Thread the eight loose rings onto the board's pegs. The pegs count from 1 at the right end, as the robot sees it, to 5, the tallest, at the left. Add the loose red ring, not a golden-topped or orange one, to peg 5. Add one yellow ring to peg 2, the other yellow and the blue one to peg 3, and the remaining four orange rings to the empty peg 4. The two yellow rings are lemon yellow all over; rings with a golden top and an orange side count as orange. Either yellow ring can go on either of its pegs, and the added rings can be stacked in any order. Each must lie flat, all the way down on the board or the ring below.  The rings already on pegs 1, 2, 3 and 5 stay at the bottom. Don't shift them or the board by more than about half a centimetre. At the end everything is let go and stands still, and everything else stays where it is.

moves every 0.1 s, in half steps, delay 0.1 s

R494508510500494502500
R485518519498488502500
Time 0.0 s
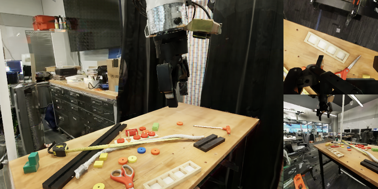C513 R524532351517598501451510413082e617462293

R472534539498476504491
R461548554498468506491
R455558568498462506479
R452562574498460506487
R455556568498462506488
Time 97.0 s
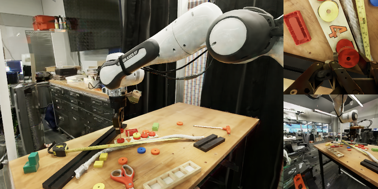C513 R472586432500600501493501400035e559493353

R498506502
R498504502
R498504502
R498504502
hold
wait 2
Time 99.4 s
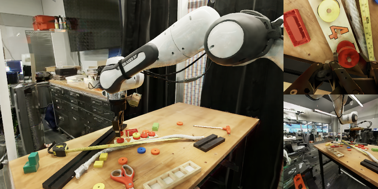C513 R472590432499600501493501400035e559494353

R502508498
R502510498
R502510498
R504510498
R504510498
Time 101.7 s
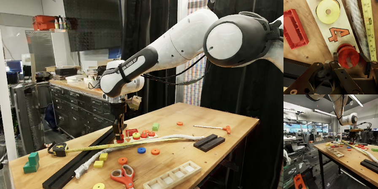C513 R472593432500600501493501400035e558495353

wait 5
R502500500
R502500498
hold
R502500498
R502500498
R504500496
R502500498
hold
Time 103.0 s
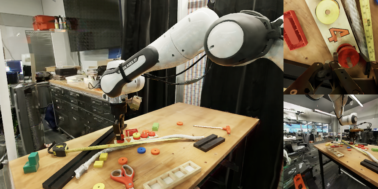C513 R472594431500600501493501400035e559494353

hold
hold
hold
R500500500500502500514
R500500500500502500514
R500500500500500500514
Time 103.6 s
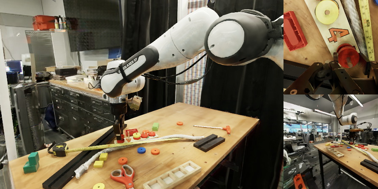C513 R473594431500600501493501400038e559494353

R500498500500500500509
R502482500
R502468498
R521448489
R541436478
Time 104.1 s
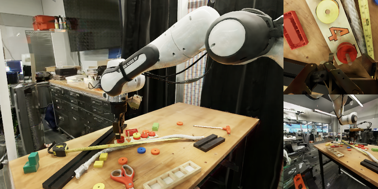C513 R472591431499600502492502400050e560492352

R568442463
R589452452
R595464449494498498500
R599478445
R597490445
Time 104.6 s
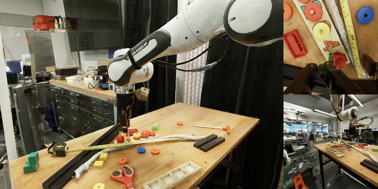C513 R483582427500600502491502400050e567482347

R591496447
R589506444
R589510444
R572510454
R568516457
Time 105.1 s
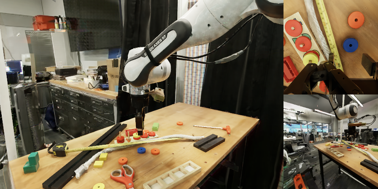C513 R499583418501600501491501400050e577473339

R560520463498496504500
R545520472498496504500
R537524480498498504500
R527526487498498506500
R520526491498498506500
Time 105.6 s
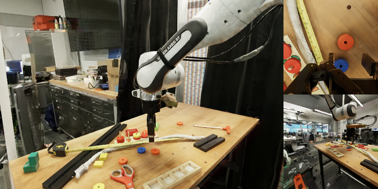C513 R510587412502600501491501400050e582468334

R512518497498496506500
R506516500498496504500
R500514504498496504500
R498514506498498504500
R496516508498498506500
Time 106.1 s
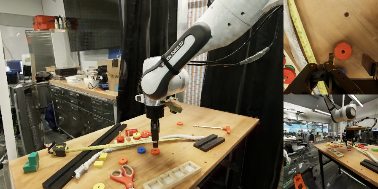C513 R513592410502600501491501400050e583468334

R496512508498498504500
R494516510
R491518512
R491516514
R489514513
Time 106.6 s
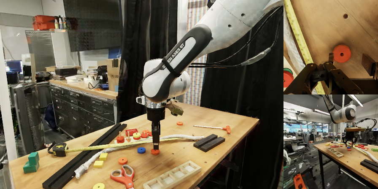C513 R513594409502600501491501400050e583468334

R489510513
R489508513
R489506513
R489506513
R489506513
R491504512
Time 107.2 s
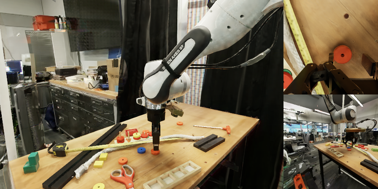C513 R513595410501600501492501400050e583468334

R492502510
R494500506
R496498502
hold
R500498496
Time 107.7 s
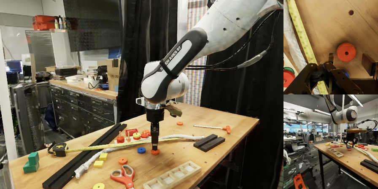C513 R512595411500600500492500400050e582469336

R502498496
R502498496
R502498496
R502498496
R502498496
R502498496
R502498496
R502498496
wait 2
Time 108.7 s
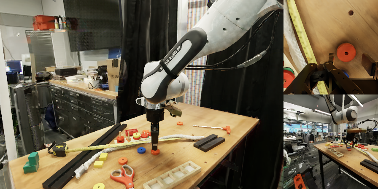C513 R512595411500600500492500400050e581469336

R500508498
R500514498
R500516498
R502522500
R502528500
R500526500
R500526502
R498526504
R496524506
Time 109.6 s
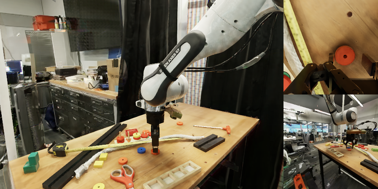C513 R512598410501600499493499400050e581470337

R496522506
R496520506
R496518506
R496514506
R496514506
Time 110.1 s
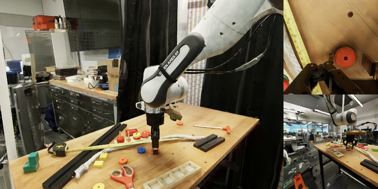C513 R512600410501600498493498400050e580471337

R496512506
R496512506
R498512504
R500508502
R500504502
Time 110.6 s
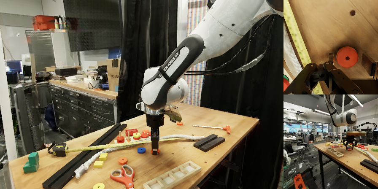C513 R512601411500600500492500400050e580471338

hold
hold
R502498500500500500460
R502498500500500500460
R502498500500500500460
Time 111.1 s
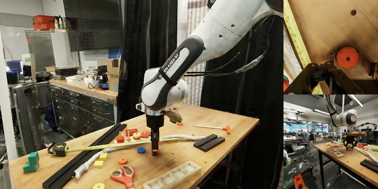C513 R512601411500600500492500400042e579471338

R502498500500500500462
R502500500500500500464
R502500500500500500464
R502482500500500500464
R502466500
R502434500
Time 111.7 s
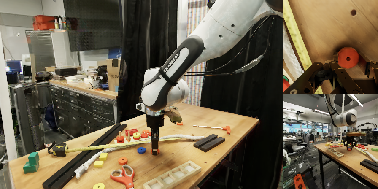C513 R512601411500600500492500400035e580471338

R502408498
R485386511
R469376524
R448400539
R433432549
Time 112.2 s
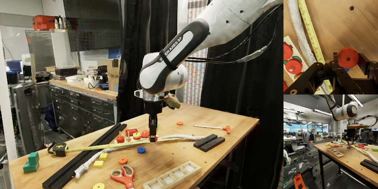C513 R509585414499600502493502400035e583468334

R427462552
R419488558494500496490
R413504564494502496490
R423510556494502496490
R421516556494502496490
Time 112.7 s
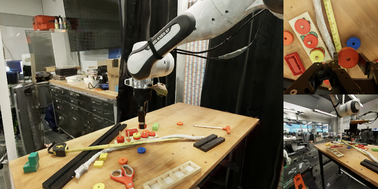C513 R498577423498600502494502400035e578472339

R425516552496504496490
R438512543496504496490
R446516537496504496490
R454518534496502496490
R460520530496502496490
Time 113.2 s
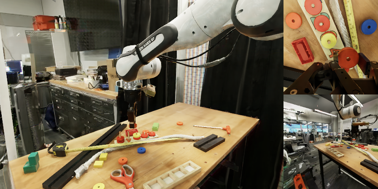C513 R487580431498600501494501400035e570481347

R469516522496502496490
R475518515496502496490
R482518509498502496490
R486518505
R488518503
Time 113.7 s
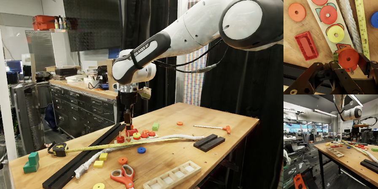C513 R484583435498600501494500400035e566486351

R490512503
R492514504
R492514504
R492512504
R492510506
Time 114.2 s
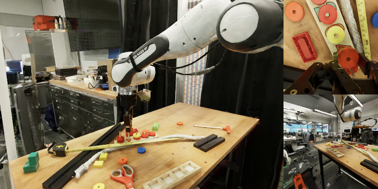C513 R483586434499600500494500400035e565487352

R490506505
R490504505
R490502505
R490502505
R492502506
R496502506
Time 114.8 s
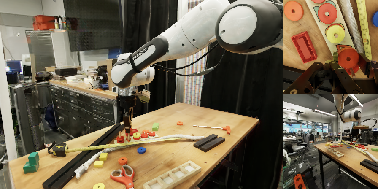C513 R483587434499600500493500400035e565488352

hold
hold
hold
R504498498
R504498496
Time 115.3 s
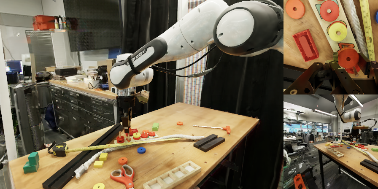C513 R482587435499600501493501400035e564489353

R504498496
R504498496
R504498496
R502498498
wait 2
R502502498
R502508498
R502508498
R502508498
R502508498
R502510498
R502510498
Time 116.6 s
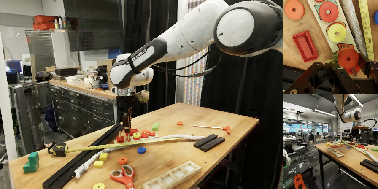C513 R482587435500600500493500400035e564489353

R502508500
R500506500
hold
R498502502
R498504502
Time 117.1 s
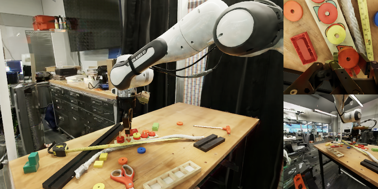C513 R483589435500600500493500400035e564489353

hold
hold
hold
R500500502
hold
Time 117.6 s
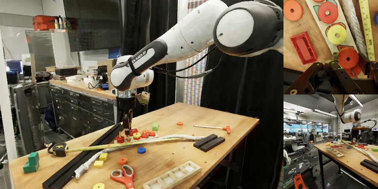C513 R482589435499600500493500400035e564489353

R500502500
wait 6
R500504500
R500506500
R500508500
R500510502
R498510502
R498510502
R498510502
R500510502
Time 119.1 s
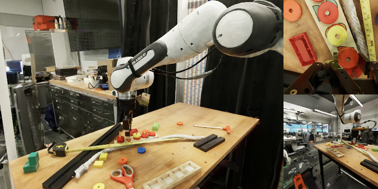C513 R482591435499600500493500400035e564489353

R500510502
R500510502
R500508502
R500508502
R500510502
